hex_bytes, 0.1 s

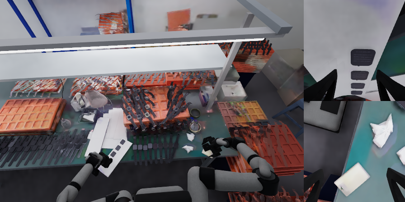R 379 1061 399, -40 91 -6, -35 -10 93, 89. L -337 1145 360, 18 93 32, -86 -2 51, 56. Camera 1179, -1 78 63, 100 1 0

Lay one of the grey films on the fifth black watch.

7C17F47EE7E181787202281480D81D80080080062E
